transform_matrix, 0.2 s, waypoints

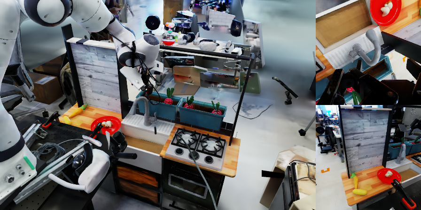R 592 -215 291, 23 33 -91, 30 87 39, 88. Camera -316 -713 927, 75 32 -58, 39 -92 0
matrix: -0.926 0.298 0.232 0.592 0.364 0.870 0.333 -0.215 -0.103 0.393 -0.914 0.291; gripper: 0.088

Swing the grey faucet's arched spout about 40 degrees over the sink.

matrix: -0.925 0.302 0.229 0.594 0.366 0.870 0.331 -0.215 -0.100 0.390 -0.915 0.292
